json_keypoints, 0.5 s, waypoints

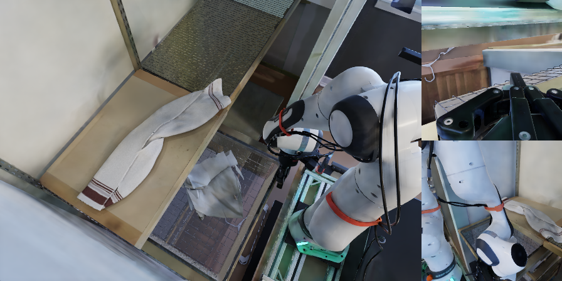R 150 -106 -137, -14 55 -82, 15 83 53, 0. Camera 247 318 920, 20 -40 -89, -89 -45 0
{"arm": {"points": [167.1, -172.7, -38.4, 148.7, -114.9, -142.5, 151.9, -98.0, -131.7]}}

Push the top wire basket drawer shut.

{"arm": {"points": [209.8, -178.9, -37.5, 218.2, -123.5, -144.1, 218.5, -106.5, -133.3]}}
